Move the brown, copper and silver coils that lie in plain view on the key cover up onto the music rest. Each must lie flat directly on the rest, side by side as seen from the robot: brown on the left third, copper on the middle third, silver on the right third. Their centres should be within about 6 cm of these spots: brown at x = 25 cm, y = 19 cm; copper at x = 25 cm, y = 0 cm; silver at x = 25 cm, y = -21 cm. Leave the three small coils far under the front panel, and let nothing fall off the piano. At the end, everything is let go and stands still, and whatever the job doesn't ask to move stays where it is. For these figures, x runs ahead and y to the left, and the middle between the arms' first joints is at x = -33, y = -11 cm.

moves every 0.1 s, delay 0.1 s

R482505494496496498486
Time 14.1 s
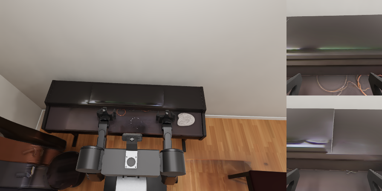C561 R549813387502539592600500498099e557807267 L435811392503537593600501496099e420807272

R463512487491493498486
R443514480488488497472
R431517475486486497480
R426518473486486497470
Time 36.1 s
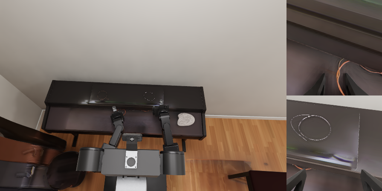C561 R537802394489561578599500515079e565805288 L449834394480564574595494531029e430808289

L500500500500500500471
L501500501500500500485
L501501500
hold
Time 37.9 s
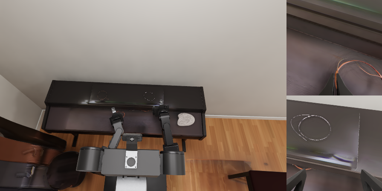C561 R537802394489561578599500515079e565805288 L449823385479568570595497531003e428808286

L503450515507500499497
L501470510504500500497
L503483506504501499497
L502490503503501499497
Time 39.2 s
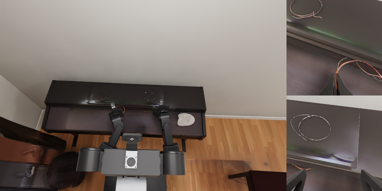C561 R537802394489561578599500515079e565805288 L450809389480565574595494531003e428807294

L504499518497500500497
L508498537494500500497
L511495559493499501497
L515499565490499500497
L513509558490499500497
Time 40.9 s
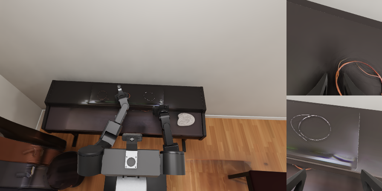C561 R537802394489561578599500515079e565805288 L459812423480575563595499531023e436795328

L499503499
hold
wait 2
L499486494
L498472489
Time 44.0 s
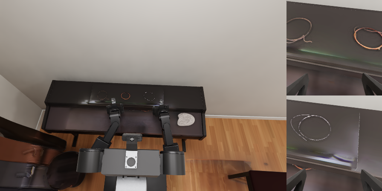C561 R537802394489561578599500515079e565805288 L450803396488562578599500515079e416803301

hold
hold
hold
hold
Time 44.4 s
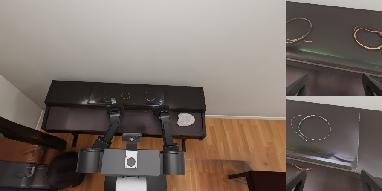C561 R537802394489561578599500515079e565805288 L450803396488562578599500515079e416803301

done
